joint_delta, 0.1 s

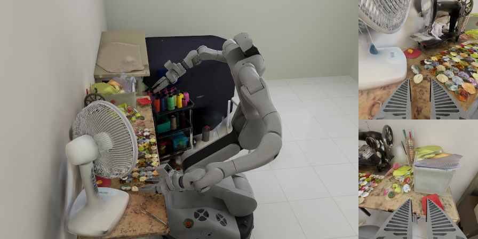R joints -122 -34 52 -137 48 -47 17, 283 -427 133, 81 15 -57, 18 -98 0, 35. L joints 98 61 -15 -94 -44 11 -39, 389 378 56, 71 -49 -50, -57 -82 1, 49. Base. Camera 366 1553 1238, -10 -82 -56, -99 12 0

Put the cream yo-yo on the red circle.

R500500500500500500500501 L479497521509505496503502
